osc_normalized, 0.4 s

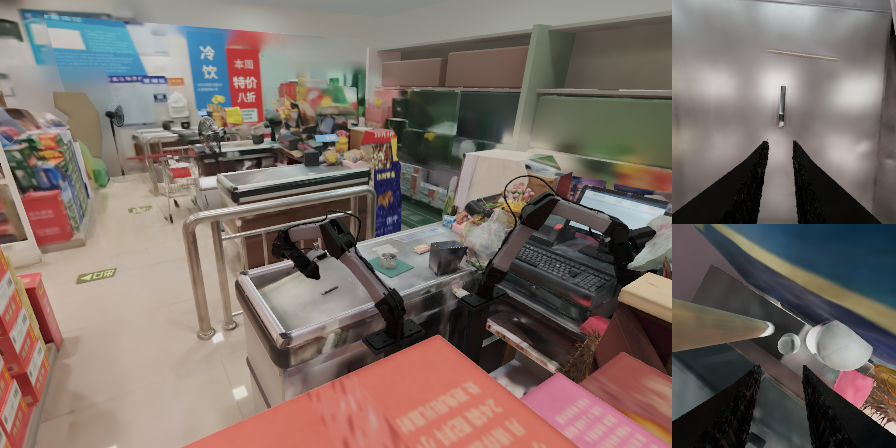R -341 -552 161, -29 -34 -89, -53 83 -15, 45. L 423 312 74, 1 -58 -81, -100 -4 2, 28. Camera -743 891 836, 80 -47 -37, -50 -87 0

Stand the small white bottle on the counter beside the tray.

[-0.094, -0.050, -0.161, -0.001, -0.001, -0.001, 0.03, 0.000, 0.000, 0.000, 0.000, 0.000, 0.000, 0.39]
